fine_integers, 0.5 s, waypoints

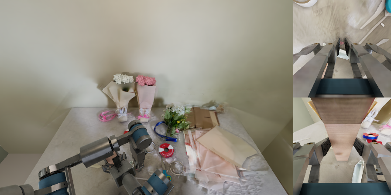R 438 191 130, 70 51 -50, 59 -81 0, 54. L 432 49 15, 1 0 -100, -85 -52 -1, 14. Base. Camera 49 -1 806, 80 1 -61, 1 -100 0
43806,19083,13004,-23612,-7734,-13569,5406,43202,4897,1545,-27385,15300,-176,1354,0,0,0

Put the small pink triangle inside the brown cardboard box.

43592,19251,13064,-23562,-7914,-13577,5115,43105,4776,1550,-27429,15243,-165,159,-4,1,2
